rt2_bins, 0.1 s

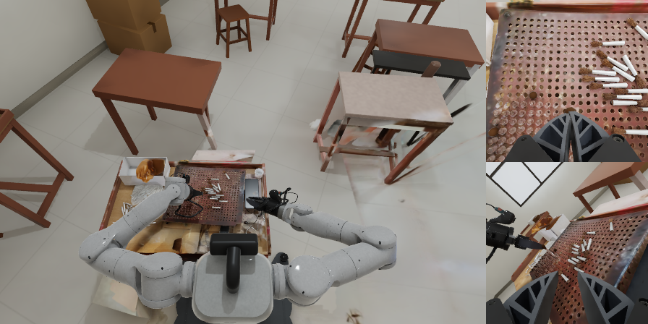R 386 -58 169, 44 86 -26, 57 -50 -65, 22. L 429 218 136, 41 -7 -91, -5 -100 6, 3. Camera -129 -11 1255, 56 -1 -83, 1 -100 2

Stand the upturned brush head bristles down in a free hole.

0 129 134 129 133 128 131 194 128 126 131 113 129 128 255
